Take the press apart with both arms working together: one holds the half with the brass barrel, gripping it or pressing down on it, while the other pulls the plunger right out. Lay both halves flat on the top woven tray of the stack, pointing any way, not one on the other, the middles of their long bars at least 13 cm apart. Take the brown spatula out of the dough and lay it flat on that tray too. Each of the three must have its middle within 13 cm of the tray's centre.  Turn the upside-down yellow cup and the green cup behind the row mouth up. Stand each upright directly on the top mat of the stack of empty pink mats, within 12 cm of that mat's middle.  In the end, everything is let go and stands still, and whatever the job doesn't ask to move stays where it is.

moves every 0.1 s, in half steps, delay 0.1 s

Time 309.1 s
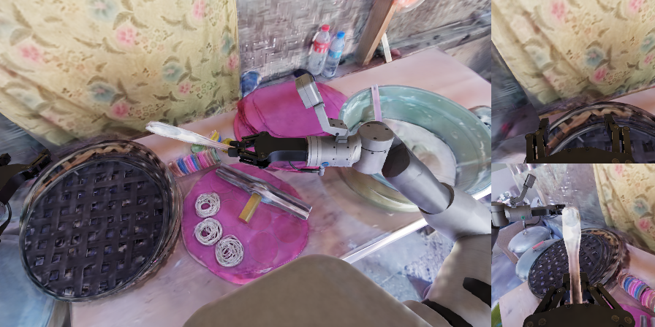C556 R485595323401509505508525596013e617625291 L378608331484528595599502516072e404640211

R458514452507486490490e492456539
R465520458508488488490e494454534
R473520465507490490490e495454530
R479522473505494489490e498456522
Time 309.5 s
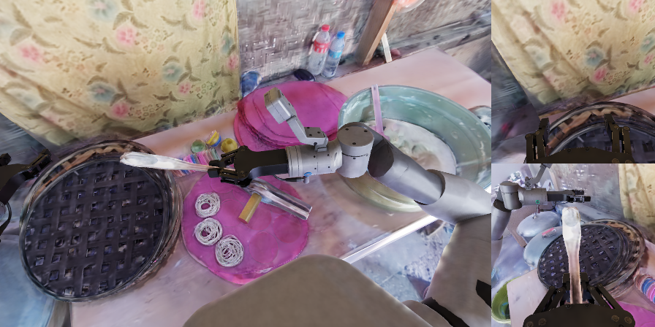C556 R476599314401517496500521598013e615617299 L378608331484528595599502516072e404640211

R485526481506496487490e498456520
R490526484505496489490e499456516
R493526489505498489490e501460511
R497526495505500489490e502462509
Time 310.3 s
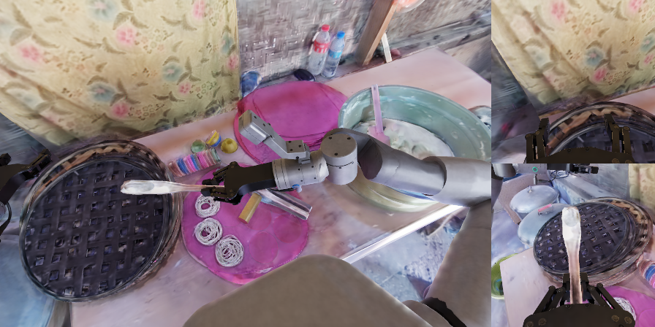C556 R473609309405530495500516599013e615602304 L378608331484528595599502516072e404640211

R507512506e505480497
R507510506501502496490e505484497
R505510506e502486499
R503506505e502490501
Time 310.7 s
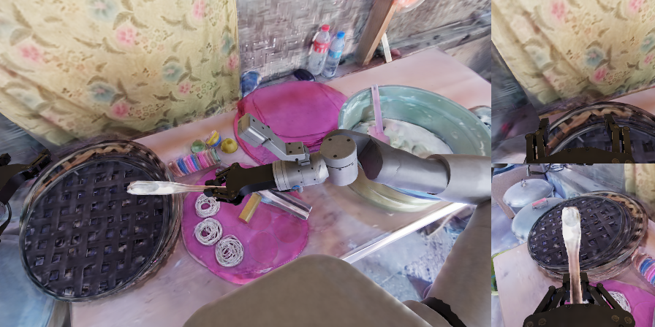C556 R474612311406534497502514599013e616598303 L378608331484528595599502516072e404640211

R503504503501502498490e502494499
Re500498500
hold
hold
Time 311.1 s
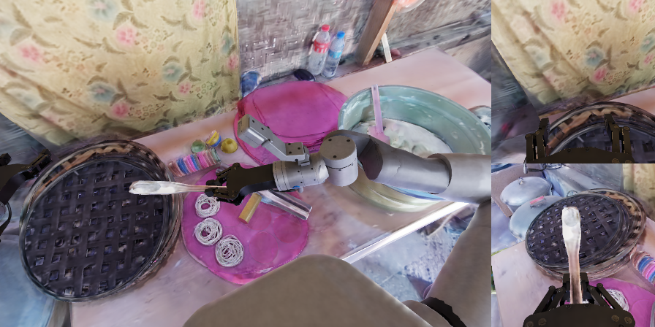C556 R474613311406535498503513599013e616597304 L378608331484528595599502516072e404640211

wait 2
R475512494502502499490
R447526488507502496490
R436534477507500496490
R457526485505500497490
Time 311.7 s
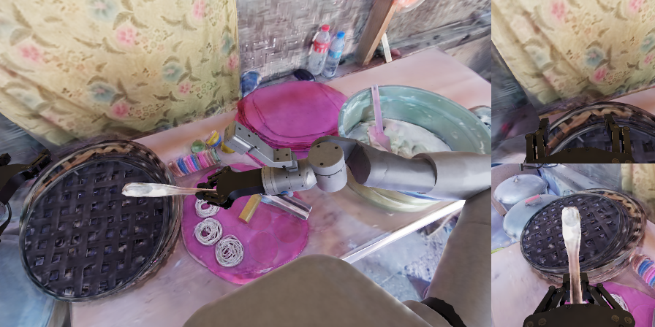C556 R469615311407536501505510599013e612598307 L378608331484528595599502516072e404640211

R455526484505500497490
R443530487507504496490
R436534477507502496490
R457526483505500497490
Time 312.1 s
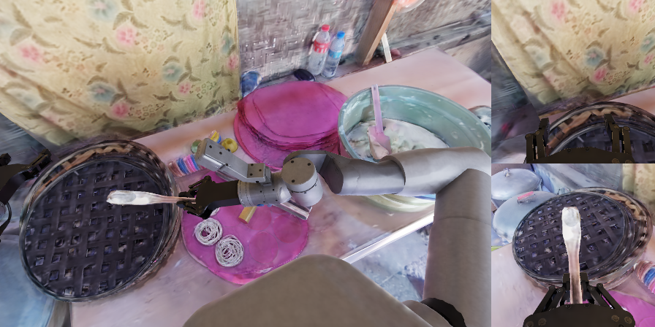C556 R457621308408539506508504600013e598602316 L378608331484528595599502516072e404640211

R457526485506500495490
R443532487507502496490
R434536478508500494490
R457526485506502495490
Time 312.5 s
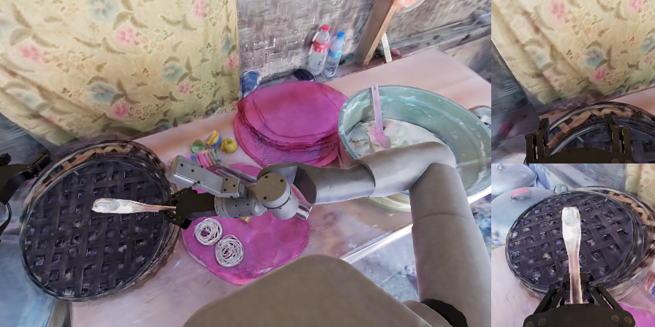C556 R447626305409541509509498600013e585605320 L378608331484528595599502516072e404640211

R457526485507502498490
R443532487509502497490
R435538479508502494490
R456526487506502495490
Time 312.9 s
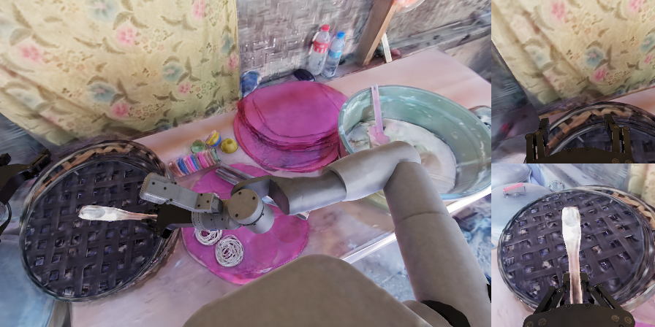C556 R436632303410542514511492599013e572608323 L378608331484528595599502516072e404640211

R457528485505500497490
R445536490507502496490
R439542482507502496490
R458528487505502497490
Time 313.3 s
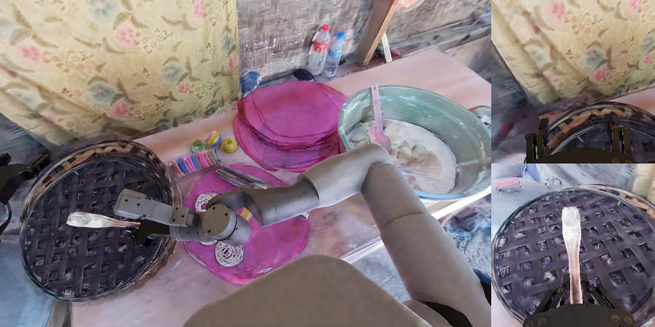C556 R428636301412544517512488598013e560610322 L378608331484528595599502516072e404640211

R469530491
R471532498502500499490
R475534494
R478528496502500499490
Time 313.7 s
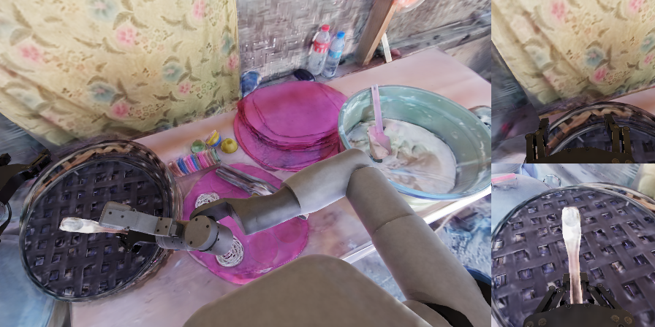C556 R419643299412544519513484598013e551613321 L378608331484528595599502516072e404640211

R485520495
R490518497
R494516498
R496520499
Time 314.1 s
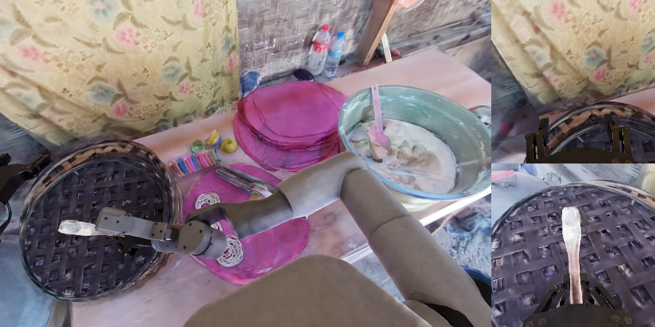C556 R417647299412544520513483598013e549614320 L378608331484528595599502516072e404640211

R497518497
R496518499
R495518496
R497514497
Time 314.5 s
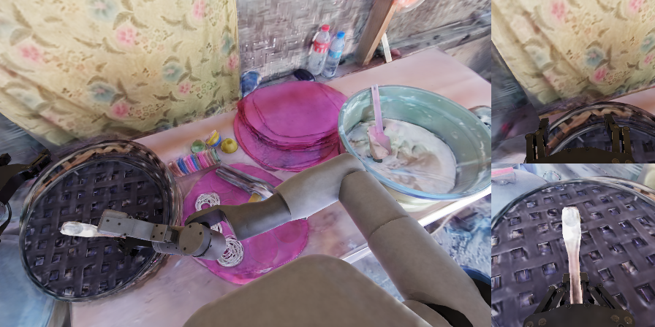C556 R416650299412544520513483598013e548615319 L378608331484528595599502516072e404640211

R499508498501500498519
R501506498501500498519
R501504498500500500515
hold
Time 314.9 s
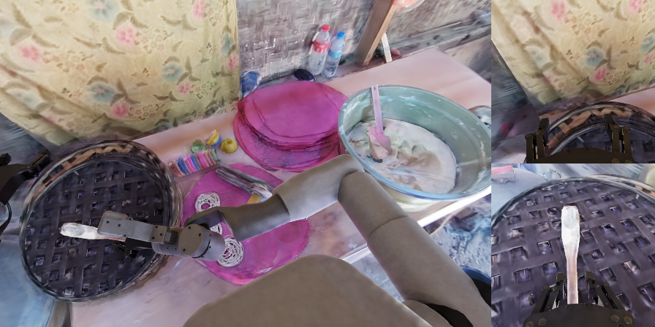C556 R416650299413544520513483598029e548616319 L378608331484528595599502516072e404640211

hold
hold
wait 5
R510472501
R523444501498500499500
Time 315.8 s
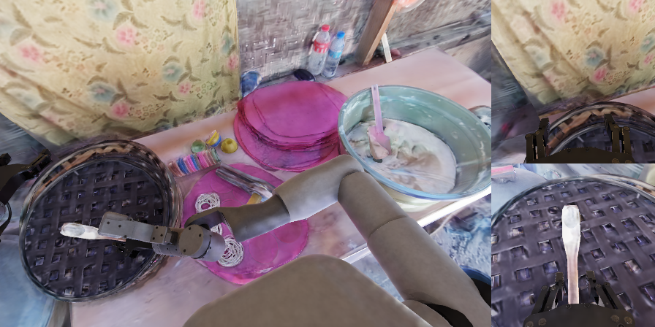C556 R417651299413545519513483598030e548615319 L378608331484528595599502516072e404639211

R520432504
R526442516498502499500 L530508505494506500500e486482490
R539452524495504496500 L557516511487510500500e483476495
R543448530496506499500 L569516512484512504500
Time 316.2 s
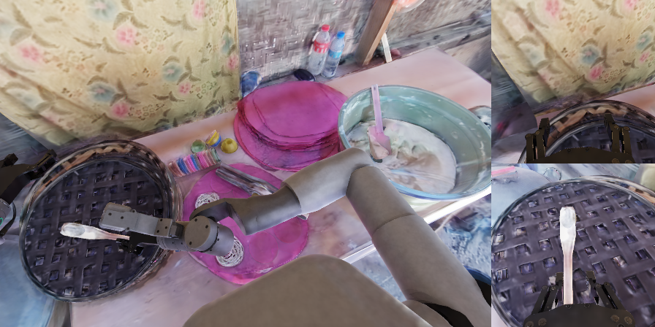C556 R423643300414548519513485598030e553612321 L382609332486531594599501514072e403638211

R530460519 L550508509491508503500
R535466523496504499500 L551506511491508502495
R547468531491506495500 L563514513487512500495e488478513
R552460541492506498500 L576512517487514500500e477464506
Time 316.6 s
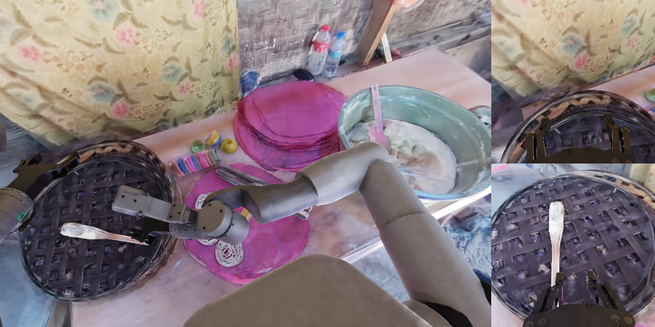C556 R431638304417551519516489598030e560609323 L393612334492539592600503507070e402636214

R536468527 L543508509491508503500
R538468528496504499500 L548508508491508503500
R550468529493506496500 L562514510487510502500
R555460539495508496500 L571516513485514502500e478454516
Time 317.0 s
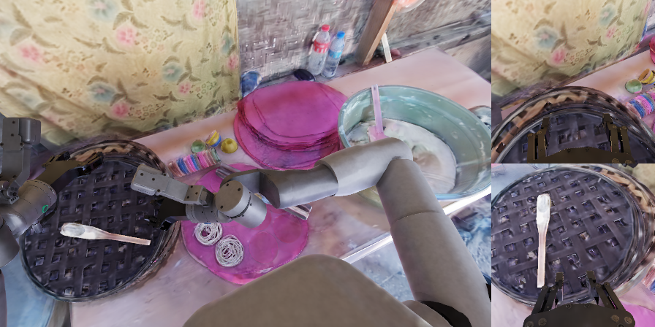C556 R439634309419555519518493598030e569606323 L403615336498546589600503501068e399631215

R536468527 L545508509491508503500e481460507
R538470526496504499500 L539508510491506503495
R551474526493504496500 L557514511487510502495
R559470539495508496500 L571516513487514500500
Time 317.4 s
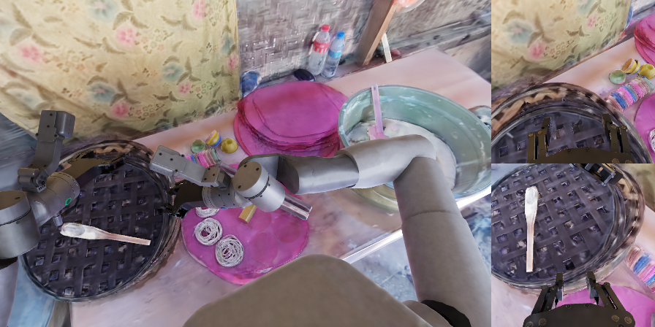C556 R448631314421559520522496598030e577603323 L415618337503553585600504494067e396624219

R541476525497506497500 L547510510491508502500
R541482523499504498500 L547510510491508502500e494468525
R554486522497506497500 L561514512487512502500e496460534
R564488530495508494500 L567516514485512502500
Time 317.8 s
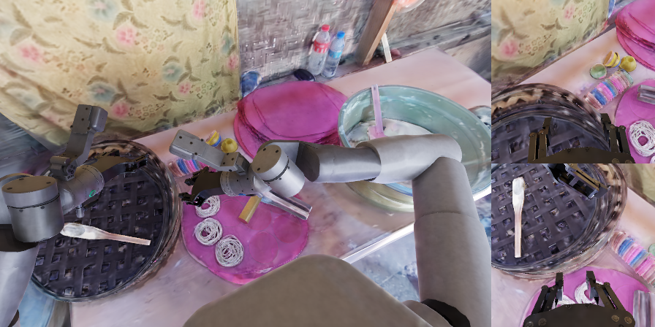C556 R460628320425563520526500597030e588599321 L429621340511561578599503484064e396619226

R542488521 L545508511491508502500
R542492519501506498500 L547510510491508502495e500468527
R557500517499506496500 L558516509489510503495e501458532
R566504524498508493500 L568516510489512503500
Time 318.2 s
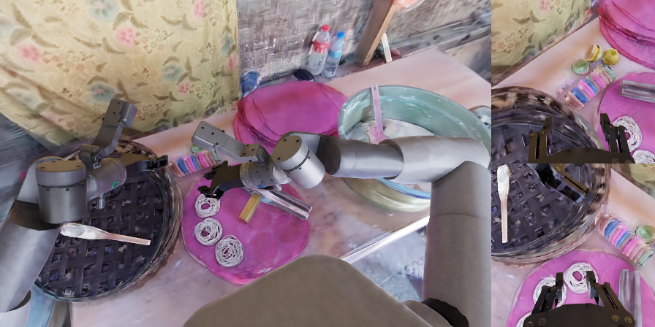C556 R471629324429567522530501595030e597598317 L440624342516568572597502477061e396613233

R543498517499506496500 L548512508491508502500
R542498515499504498500 L546516501493508502500
R556502515499506496500 L557522496493508502500e503466518
R568506525500508494500e553482462 L571528494492510500500e504460522
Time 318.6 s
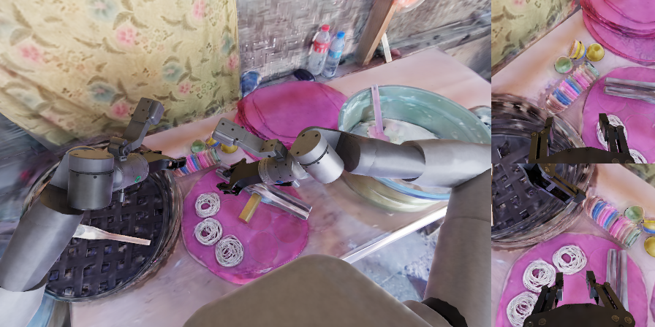C556 R482631328433570524535501594030e605596312 L451628342519572566596501471060e398609239

R544502513499504496500e535482473 L543516496495508503500
R545508516500506494500 L544520492498508501500
R556514515498506493500 L557526486498508501500e505484512
R567516520496508493500 L569536479498508501500e506480514
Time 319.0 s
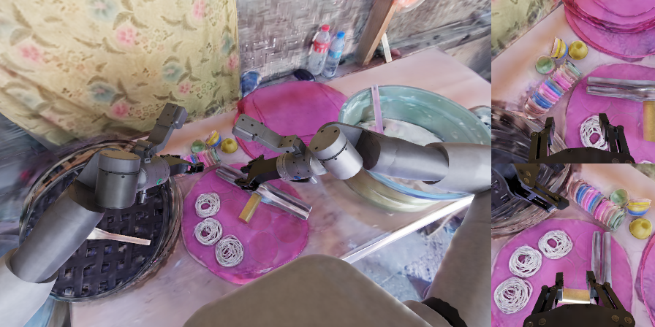C556 R493633331437573526539500592030e613594306 L462632341523574563594500466060e399605243

R547512512497506495500 L544522486499506502500
R545514509497506495500 L544524484499508502500
R556522508498506493500 L555528483500508500500
R566526516497506491500 L568540476498510501500e513498520
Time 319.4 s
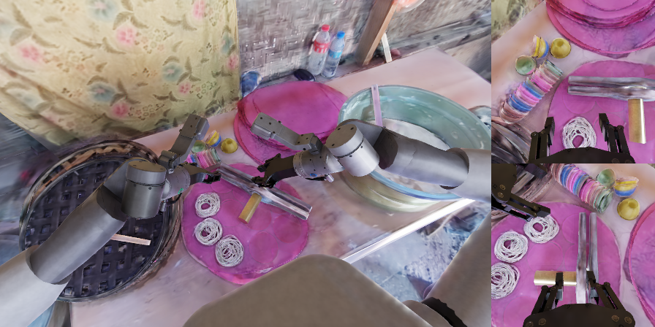C556 R502635334441576527542501591030e619593300 L470637339524575562593500463060e400603245

R546520507496504493500 L545528482498506501500e508488515
R540526506497506495500 L543524484498506501500
R548540502496504493500 L553528483500506500500
R552546499494504492500 L563536477498508499500
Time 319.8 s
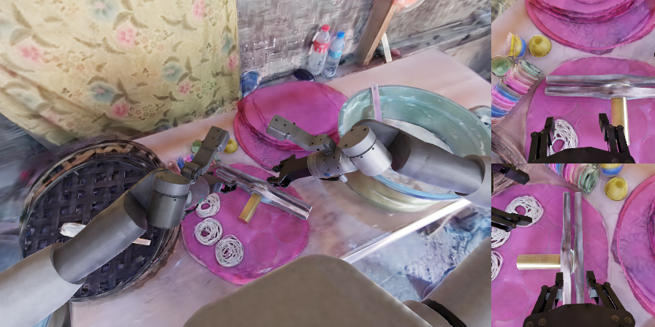C556 R513641337446579528546500589030e625593293 L482643335527576560591500458060e403603249

R538534499496504493500 L548528481498508501500
R528530496495502494500 L538522486499506502500
R525530495497502495500 L535520488
R525530495 L536522486498504499500
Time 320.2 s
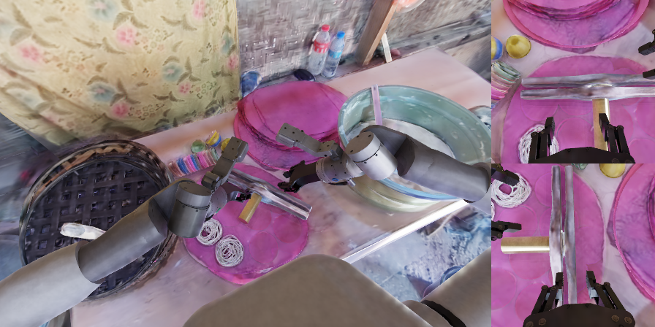C556 R521648337450582527548500588030e628593288 L491648332529576558589501455060e406606253

R518524495497500497500 L529518488
R514520494 L522514490498504499500
R513514498499502498500 L519512491
R511512497 L516510494
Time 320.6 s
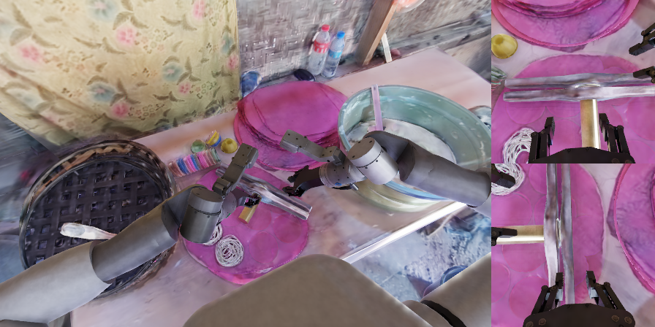C556 R524653336452584527548500588030e629592286 L496651330530576557588500453060e408607255

R507512496499500498500 L514510494
R509512497 L514510494500502500500
R509512497 L514510494
R507508498 L512506493
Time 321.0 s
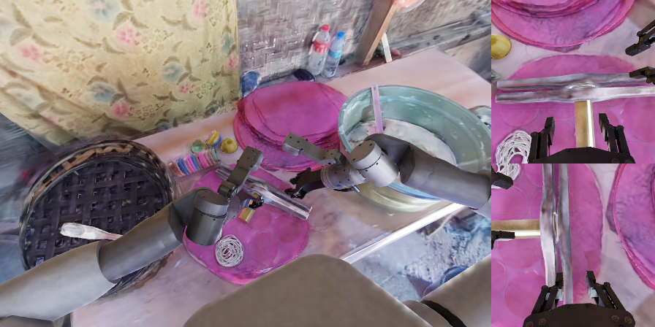C556 R526655336453584527549499587030e630592285 L499653330531576557588500452060e409608256

R503504497 L507504496
L503502497
L503502497
hold
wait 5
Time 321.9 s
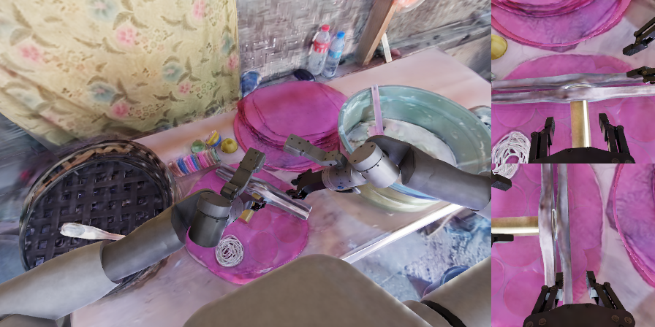C556 R527656335454585526549499587030e630592284 L500653329531576557588500452060e410609256

R501514496498500499500 L504524501500502500500
R500526492 L508544502
R500522492 L507538498498502501500
R500516494 L504530499
R501514498 L503528503
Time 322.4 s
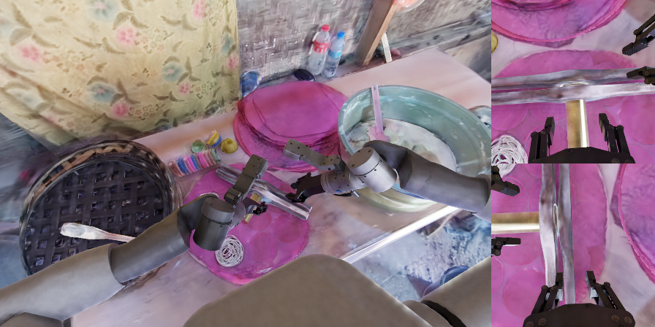C556 R527659334454585526549500587030e630592284 L502659329532576556587501450060e411612256

R501516498 L502532501498502499500
R500512500 L502522501
R500510500 L498518501
R498508499 L497516503
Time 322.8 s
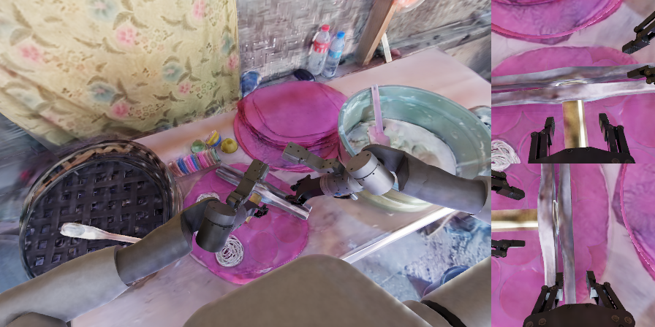C556 R527662334454585526549500587030e630592284 L503664329533577555586500449060e411614256

R498508499 L497518503
R499508502 L498516501
R499510502 L498516501
R499508502 L498514501
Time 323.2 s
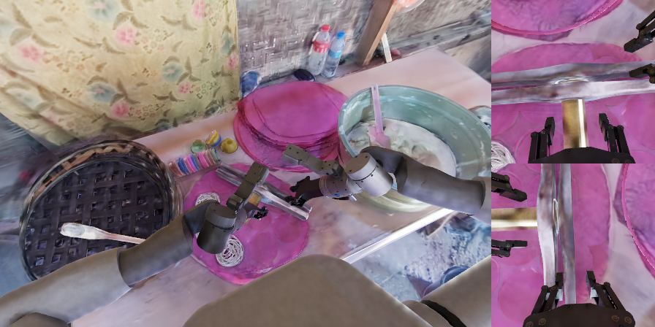C556 R527663334454585526549500587030e630592285 L503667329533577555586500449060e411615256

R499504502500500500470 L498508501500498500460
R499502502500500500470 L498504501500498500460
R499502502500500500482 L497500503500500500460
R499500502500500500485 L498500501500500500466
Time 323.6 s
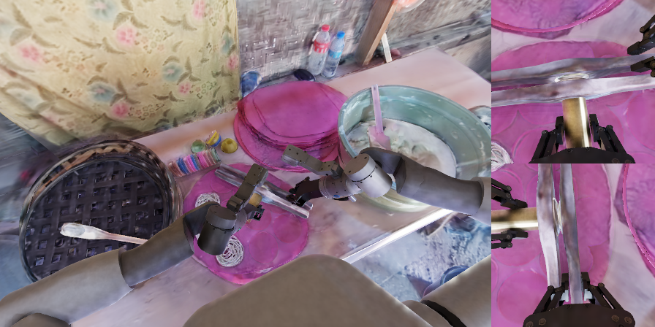C556 R527664334454585526549500587016e630593285 L502668329532577556586500450034e411616256

R500500500500500500485 L498500501500500500466
R500500500500500500485 L498500501500500500466
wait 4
R496480501 L494480500
R492460500 L489460501
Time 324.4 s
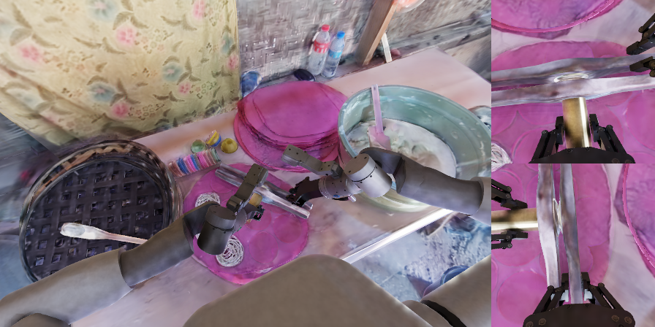C556 R527664334454585525549501587016e630593285 L502668328533577555586499449034e411615255

R479444502 L480444502
R467438505 L469436505
R459442504 L459440504
R456446508 L455444503
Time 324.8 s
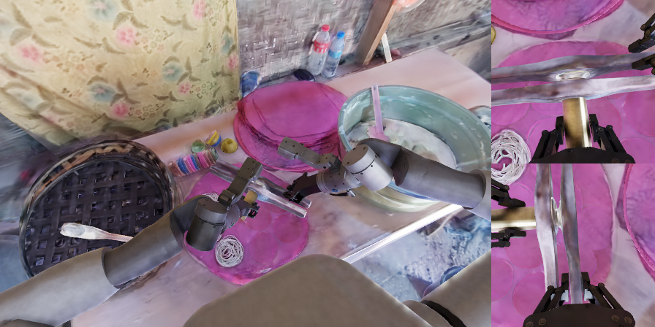C556 R523656333454586524549502587016e628593288 L498660327533578554586499449034e408611254

R480464523 L472464504
R507480540 L489480507
R526490554 L499490504
R530490559 L501492504
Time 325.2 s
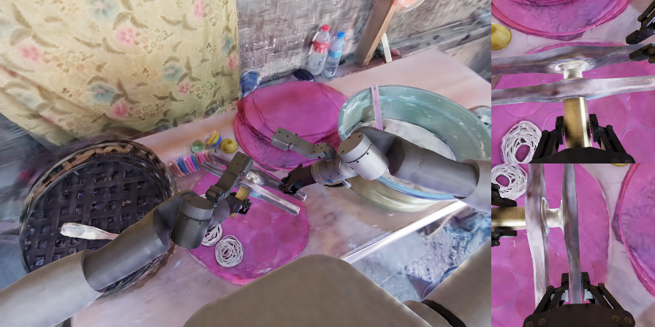C556 R520651337454585524548501588016e626593292 L493655327533577554586499449034e405608251

R533492564 L501492504
R528490559 L501492502
R521490542 L501494502
R517492534 L502496501
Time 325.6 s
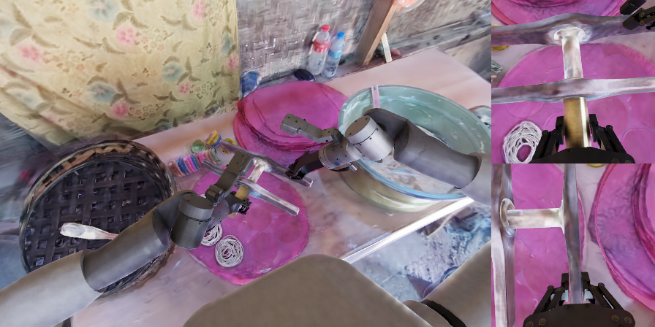C556 R526651347454585524548501588016e626593291 L493655327532577555586500449034e405608251

R515490534
R514490531
R510492524
R504492516
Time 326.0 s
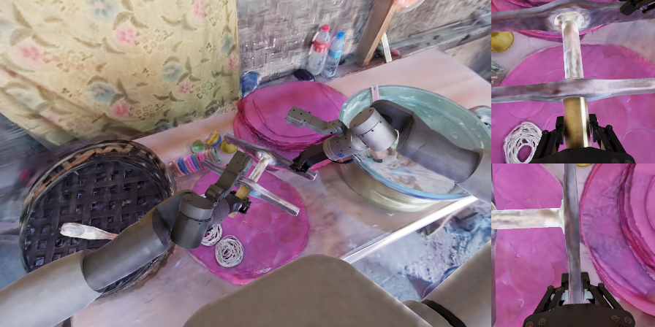C556 R530651352454585525549501587016e626593291 L493654328532577555586500449033e405608251

R502492515
R504494516
R506494516
R504494516
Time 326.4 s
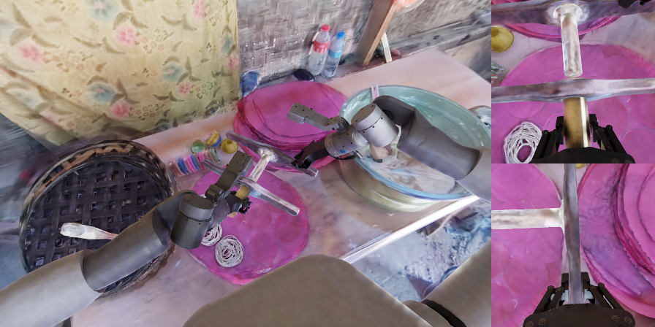C556 R531651356454585525549500587016e626593292 L493654328533577555586500449033e405608251

R502494513 Le499490502
R500496508 Le499490502
R499496504
R498496501
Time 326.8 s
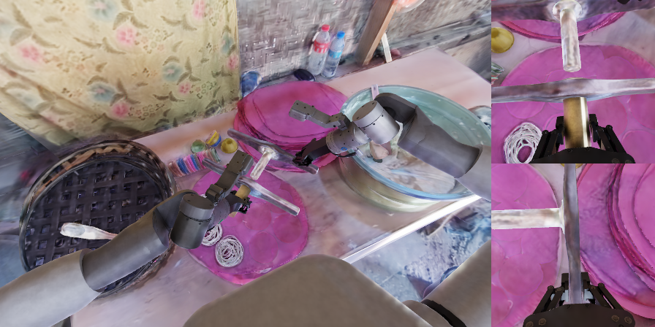C556 R532651357454585525549500587016e626593292 L493654328533576556586500449033e405607251

R498496501
R499496502
R499496502
R499496502
hold
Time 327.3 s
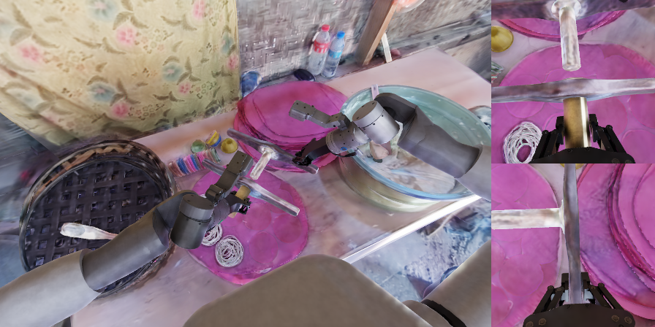C556 R532650357454585525549500587016e625593293 L493654328532577555586500449033e404607250

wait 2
R473484507500496500490 L476486497500496500490
R448470512500492500490 L454472493500492500490
R434462512502490501490 L445464496502490501490
R435458516502490501490 L447462495502490501490
R433458515502490501490 L445464494502490501490
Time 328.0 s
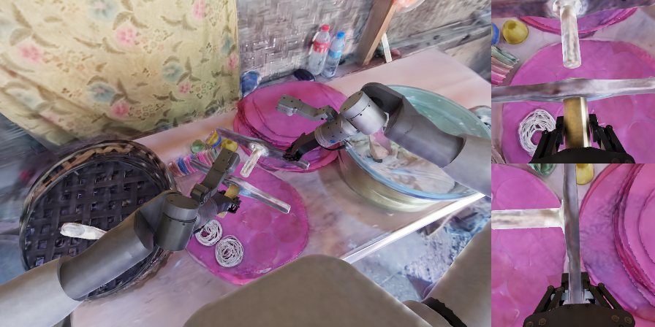C556 R524647359454586523545500589016e621594299 L486651326530577556588499453033e401604246

R433456515501490502490 L445462494502490501490
R433458513501490502490e454470541 L443466493501490502490
R433460515502490501490e451460538 L443466493501490502490
R438466513502490499490 L444466492502490501490
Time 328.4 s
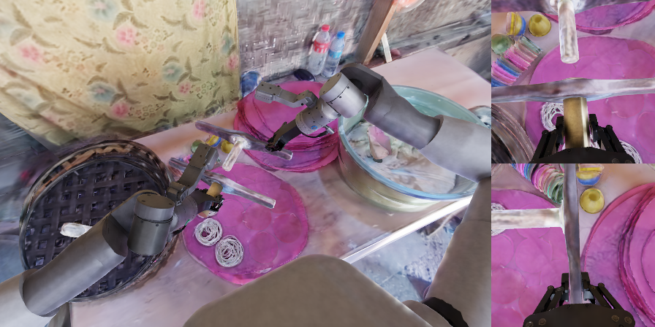C556 R509639361451585519538501593016e610591309 L474643324525577558592499461033e396600237

R435470508502492501490 L443470489504492501490
R432476503502492499490 L440474484504492501490
R434478499502492499490e446460526 L443478483502492499490
R430476496502492499490e448454520 L441482482502492499490
